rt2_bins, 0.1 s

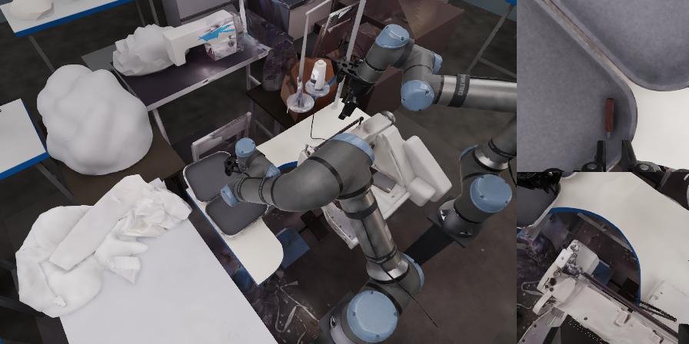R 520 -111 448, 21 15 -97, 57 -82 -1, 87. L 681 203 65, 9 -10 -99, 65 -75 13, 15. Camera 66 626 1201, 46 -35 -81, -62 -79 -1

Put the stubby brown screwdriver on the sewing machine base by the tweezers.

0 128 128 128 128 128 128 1 129 130 127 126 126 128 213
